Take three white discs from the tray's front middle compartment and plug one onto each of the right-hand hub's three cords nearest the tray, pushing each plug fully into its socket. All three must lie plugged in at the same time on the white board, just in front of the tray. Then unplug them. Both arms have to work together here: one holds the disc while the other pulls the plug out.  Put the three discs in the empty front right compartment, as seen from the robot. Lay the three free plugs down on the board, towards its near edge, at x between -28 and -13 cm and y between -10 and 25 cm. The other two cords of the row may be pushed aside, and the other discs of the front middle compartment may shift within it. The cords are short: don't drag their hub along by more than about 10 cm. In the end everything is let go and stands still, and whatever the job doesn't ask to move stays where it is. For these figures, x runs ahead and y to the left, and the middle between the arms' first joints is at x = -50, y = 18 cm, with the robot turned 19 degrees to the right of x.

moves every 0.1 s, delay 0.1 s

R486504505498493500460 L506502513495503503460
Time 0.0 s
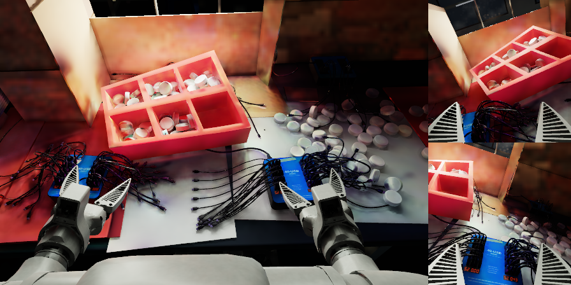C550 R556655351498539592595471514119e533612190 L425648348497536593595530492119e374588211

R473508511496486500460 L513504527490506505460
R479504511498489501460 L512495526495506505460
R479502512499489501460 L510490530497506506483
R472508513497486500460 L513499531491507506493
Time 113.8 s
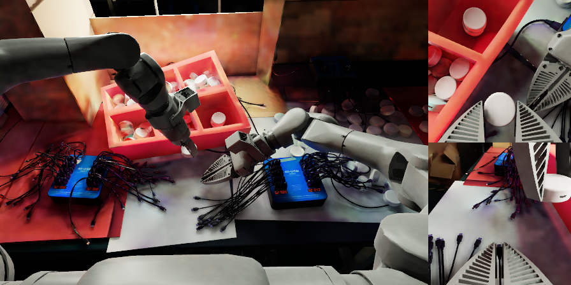C550 R487693372422560485481499598009e591615311 L475668388517595525572505430048e402551328

R509503485500497498492 L514478519504490497490
R509502481500496497492 L519480525504488496490
R509502483500496497492 L517483524504489496490e508501504
R509502485500497497492 L516490526504490497490e511504506
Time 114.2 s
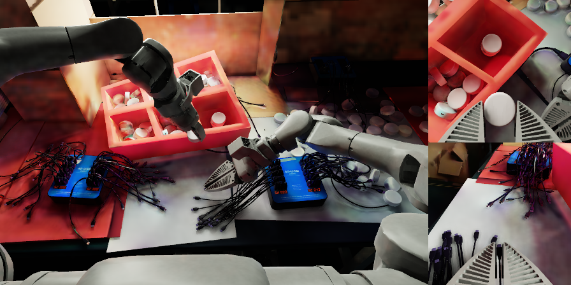C550 R489693365424562482476499597009e594613308 L481659395516593533582506443048e405548329

R509503484500496498492 L517497529503490497490
R509503484500496498492 L519497529502490496490
R508502483501496498492 L519498530502490496490
R509501482501496498492 L519500532503489496490
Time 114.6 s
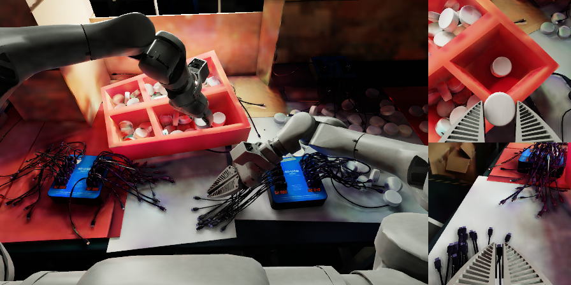C550 R492693359426563478471500596009e597612306 L486657407514591539589505455048e411550332

R509502483501497498492 L519501531503490497490
R509503483500496497492 L519508528502492497490
R509505483500496497492 L520513528502493497490
R507505488501497498492 L516512519501496498490e526506505
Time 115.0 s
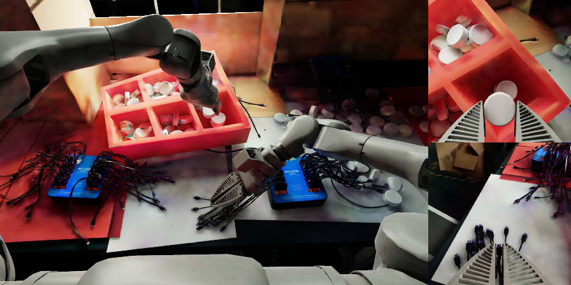C550 R495693352428565474466500594009e600610304 L492659420512589545595504468048e421553335

R505509494 L513519513e524508504
R503513497 L513525514
R502512497 L509520509
R501509497 L507513503
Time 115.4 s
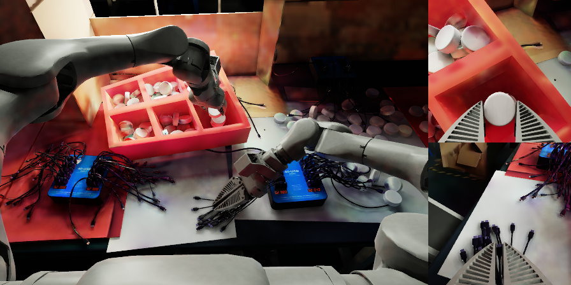C550 R496695350429566474464499593009e600610303 L496667426511588546595503470048e430558337

R501507498 L505509504
R501507499 L504508503
R501506499 L503506502
R502505498500500499514 L502503501500500499514
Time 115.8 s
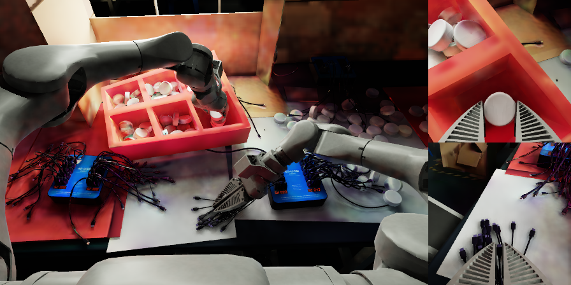C550 R496697350429566473464499593009e600611303 L497671428512588546595503470048e433560338

R502505498500500499508 L502501500500500499511
R502504498500500499506 L502500500500500500508
R501503499
R501502499
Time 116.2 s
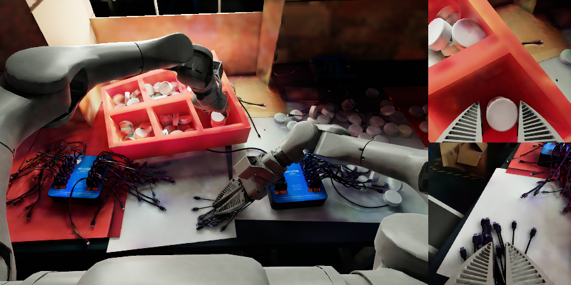C550 R496697349430566474464499593017e600611303 L497671428512588546595503470057e433560338

hold
R501494500 L496486495
R501488500 L493473489
R500484502 L492467489
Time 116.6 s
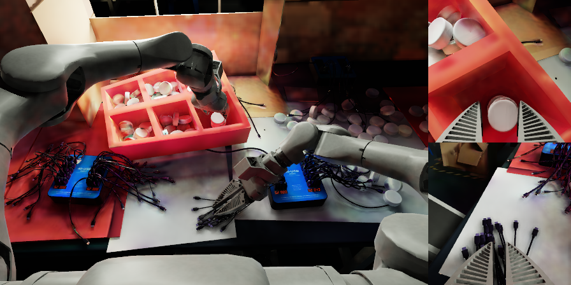C550 R496697348430566473464500593017e601611303 L497669426511588545595503470057e431559337

R505473505 L489463484
R511464507 L484458477
R517459510 L480458473
R520457511 L478461472
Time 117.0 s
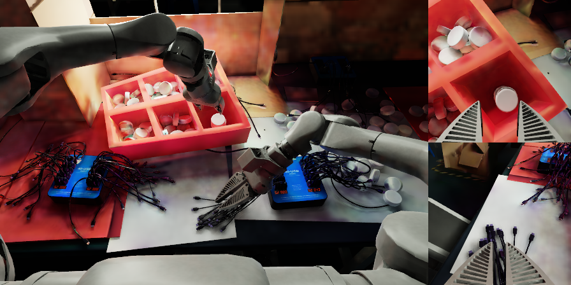C550 R499687349430566473464500593017e604606302 L491655417511589545595503470057e420551334

R512472508 L486476484
R504489505 L495489497
R499496502 L500496500
R499496502 L501497500
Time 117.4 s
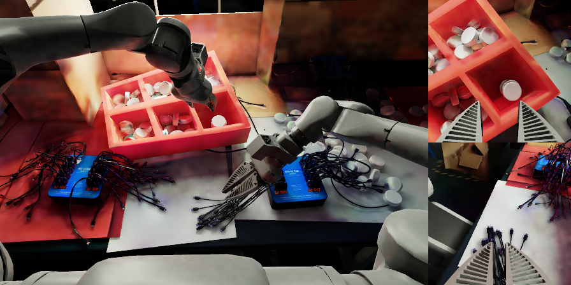C550 R504679351430567473464500593017e606603301 L487648411511588546595503470057e411546330

R499496502 L502497500
R499496502 L502498500
R499497501
R500498501
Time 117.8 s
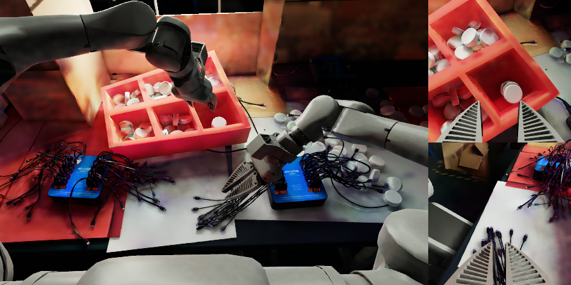C550 R503678351430566473464500593017e606602301 L487648411511588546595503470057e411546330

hold
hold
hold
hold
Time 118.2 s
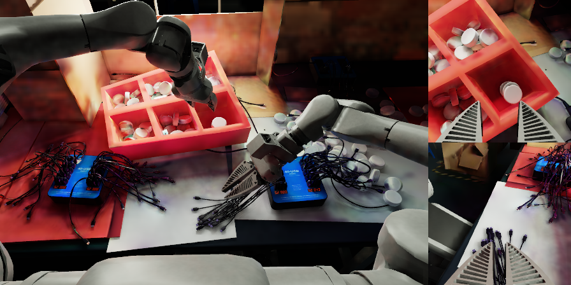C550 R503678351430566473464499593017e606602301 L487647411512588546595503470057e411546330

hold
hold
hold
hold
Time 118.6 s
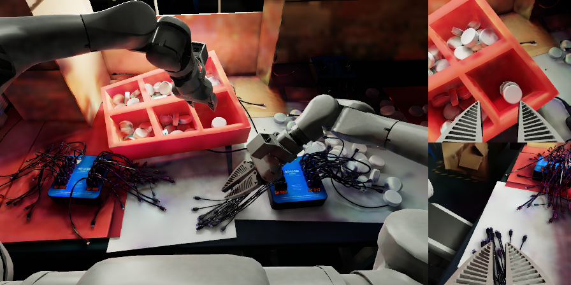C550 R503678351430566473464499593017e606602301 L487647411512588546595503470057e411546330

hold
hold
hold
hold
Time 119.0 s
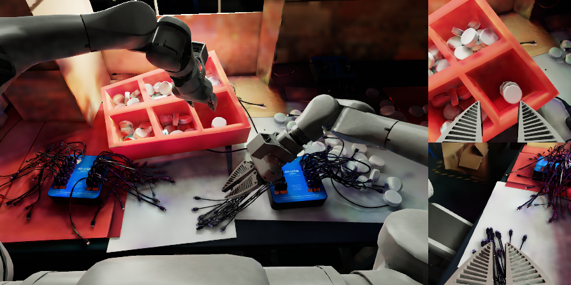C550 R503678352430566473464499593017e606602301 L487647411512588546595503470057e411546330

done
